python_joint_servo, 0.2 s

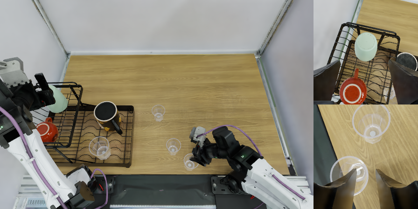R joints 37 34 17 -26 -27 -15, 114 -130 73, 24 76 -61, 92 -38 -11, 34. L joints 36 58 89 -61 18 11, 222 416 378, 85 23 -47, 26 -96 1, 86. Camera -169 1 969, 51 2 -86, 1 -100 -2
right.servo_j([0.652, 0.593, 0.292, -0.453, -0.476, -0.260])
right.gripper.move(0.034)
left.servo_j([0.629, 1.013, 1.559, -1.072, 0.323, 0.187])
left.gripper.move(0.086)

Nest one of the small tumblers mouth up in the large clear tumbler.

right.servo_j([0.650, 0.597, 0.289, -0.440, -0.468, -0.260])
right.gripper.move(0.000)
left.gripper.move(0.087)
